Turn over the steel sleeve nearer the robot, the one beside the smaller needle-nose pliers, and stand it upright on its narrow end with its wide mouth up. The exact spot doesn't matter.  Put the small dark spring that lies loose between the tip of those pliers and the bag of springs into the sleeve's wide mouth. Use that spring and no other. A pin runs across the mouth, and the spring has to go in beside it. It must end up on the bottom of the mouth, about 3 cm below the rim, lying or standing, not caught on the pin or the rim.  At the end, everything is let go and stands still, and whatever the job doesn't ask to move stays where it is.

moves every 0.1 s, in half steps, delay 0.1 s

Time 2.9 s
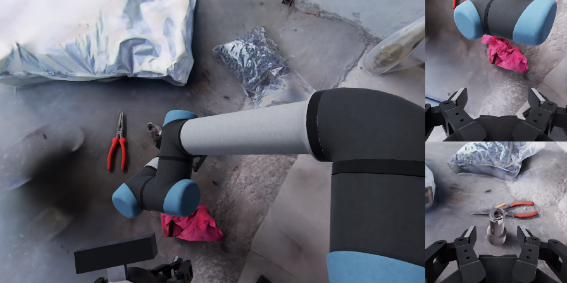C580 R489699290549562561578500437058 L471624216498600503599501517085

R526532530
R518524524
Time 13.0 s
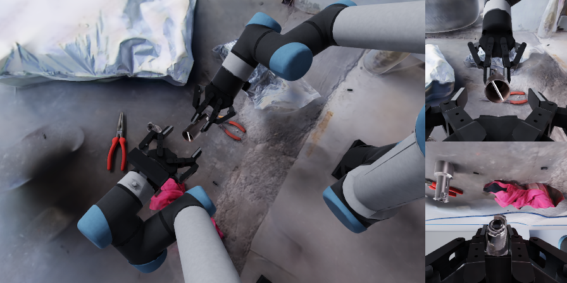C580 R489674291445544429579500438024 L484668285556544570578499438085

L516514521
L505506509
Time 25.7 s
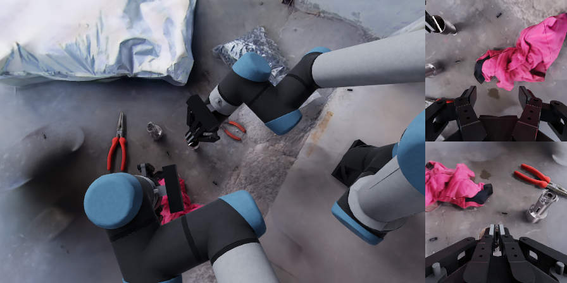C580 R481690286446574461441500581005 L463669247500600500519500402060

hold
R500500500500500500540
R500500500500500500540
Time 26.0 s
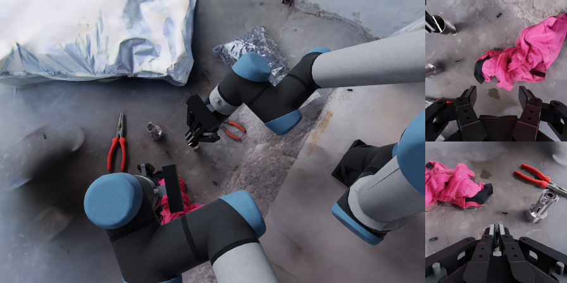C580 R481690285446574461441500581005 L463669247500600500519500402060

R500500500500500500540
R500500500500500500538
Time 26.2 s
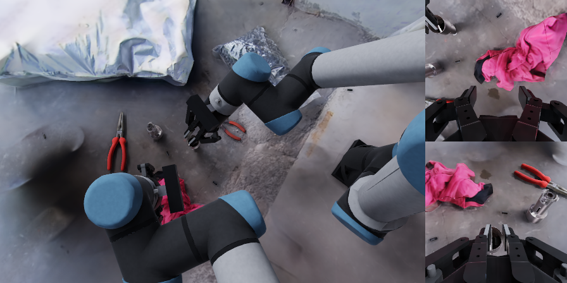C580 R481690285446574461441500581036 L463669247500600500519500402060

R500488500500500500525
R500476500500500500512
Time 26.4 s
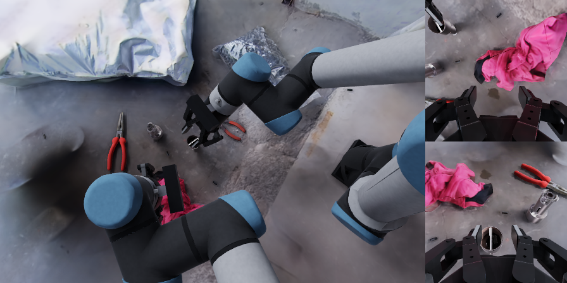C580 R481689285446574461441500581055 L463669247500600500519500402060

R512448508505500493500
R524430519511500485500
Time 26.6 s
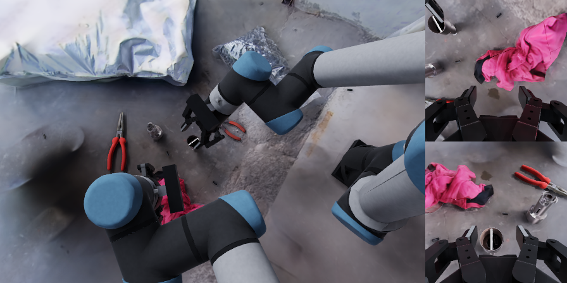C580 R483685286448576462441501581055 L463669247500600500519500402060

R537420531519500476500
R541424536522500473500
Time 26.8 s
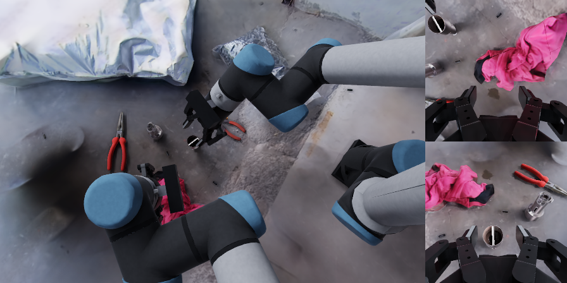C580 R486679289454582466442501581055 L463669247500600500519500402060

R533442529519500479500
R523458520512500487500
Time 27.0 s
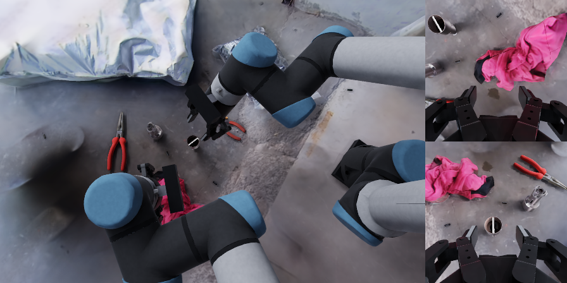C580 R489674291460587471442501581055 L463669247500600500519500402060

R508480509506500495500
R501486504
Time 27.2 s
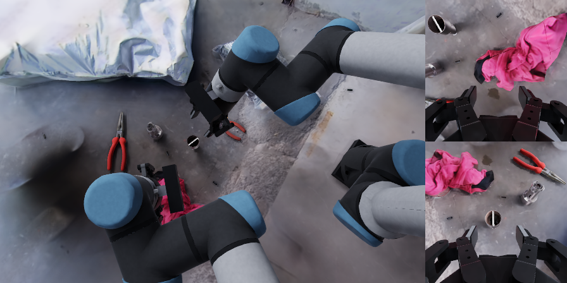C580 R490673292462588472442501581055 L463669247500600500519500402060

R497494503
R497494503
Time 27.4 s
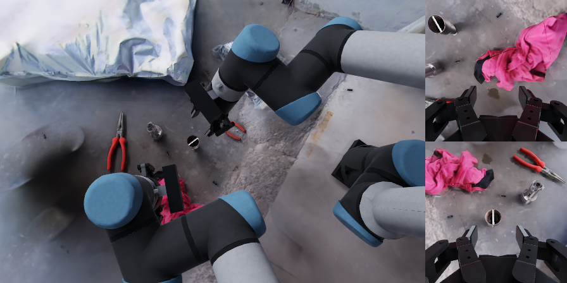C580 R490672292462588472442500581055 L463669247500600500519500402060

R498494501
R498494501
R498496501
hold
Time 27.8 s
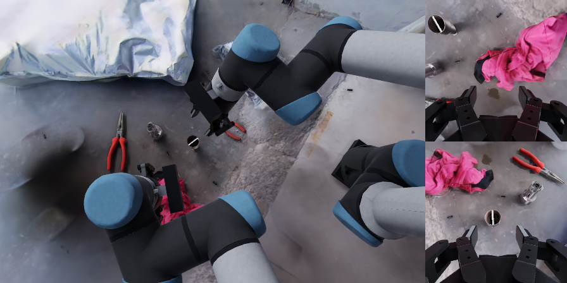C580 R490672292462588473442500581055 L463669247500600500519500402060

hold
hold
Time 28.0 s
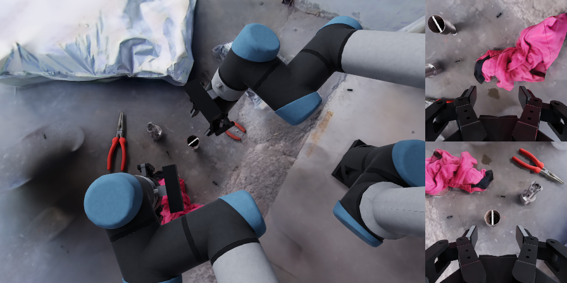C580 R490672292462588473442500581055 L463669247500600500519500402060

hold
hold
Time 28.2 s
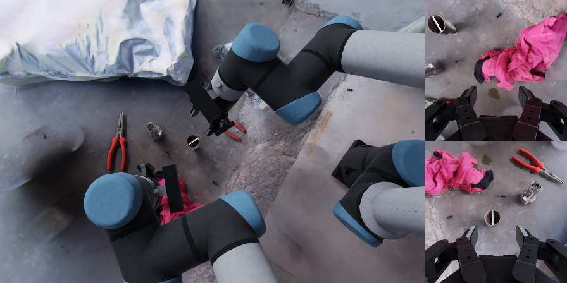C580 R490672292462588473442500581055 L463669247500600500519500402060

hold
hold
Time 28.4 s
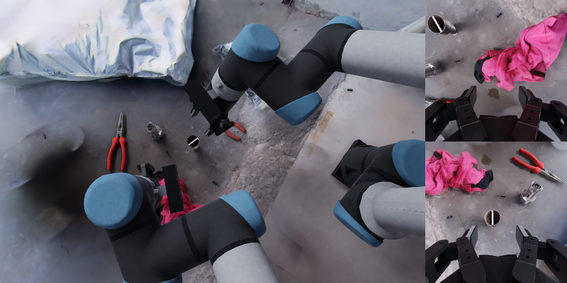C580 R490672292462588473442500581055 L463669247500600500519500402060

hold
hold
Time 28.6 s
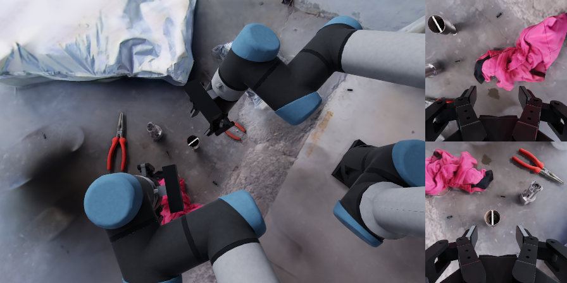C580 R490672292462588473442500581055 L463669247500600500519500402060

hold
hold
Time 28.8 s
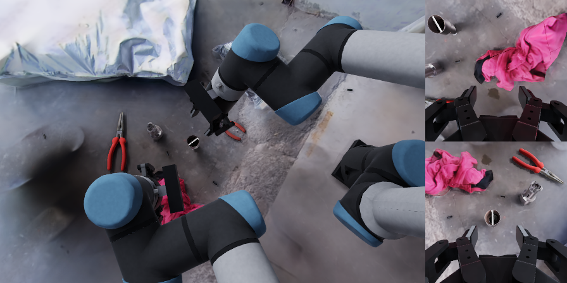C580 R490672292462588473442500581055 L463669247500600500519500402060

hold
hold
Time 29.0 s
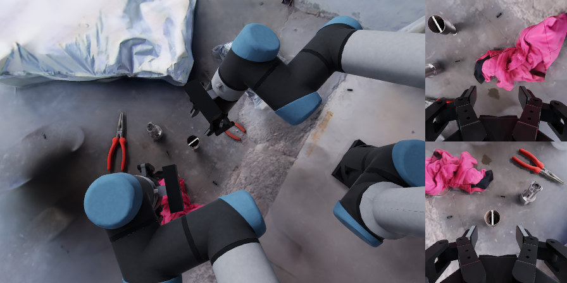C580 R490672292462588473442500581055 L463669247500600500519500402060

done
